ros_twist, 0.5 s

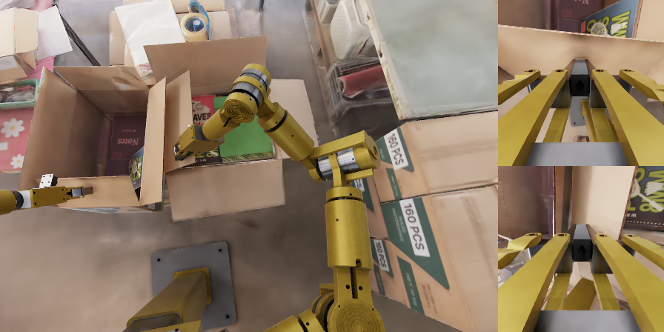R 476 -122 391, 8 47 -88, 3 -88 -47, 0. L 407 165 373, 23 -11 -97, -4 -99 11, 0. Camera 228 -247 1139, 24 -11 -96, -15 -99 8

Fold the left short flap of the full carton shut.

right_twist: {linear: {x: 0.022, y: -0.028, z: -0.041}, angular: {x: 0.00, y: -0.02, z: 0.00}}
right_gripper: {position: 0.000}
left_twist: {linear: {x: 0.043, y: -0.005, z: -0.032}, angular: {x: 0.00, y: -0.02, z: 0.00}}
left_gripper: {position: 0.000}
